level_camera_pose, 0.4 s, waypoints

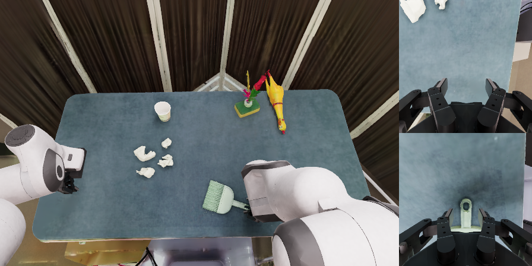R 198 1039 231, -33 94 11, -31 0 -95, 44. L -433 879 290, 0 100 0, 3 0 -100, 66. Camera 1074, 0 88 47, 100 0 0
R549760308467594511469500405044 L392720323500600500503500400066

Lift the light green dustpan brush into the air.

R549764308467594511469500405040
